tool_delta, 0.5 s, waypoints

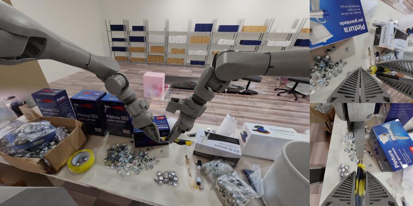R 79 455 434, -36 93 8, 22 0 98, 26. L 18 476 446, 51 85 -12, 83 -52 -19, 0. Base. Camera 635, 0 51 86, 100 -1 0

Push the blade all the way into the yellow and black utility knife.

R500519498501500501490 L467479482499500500500 B500500500
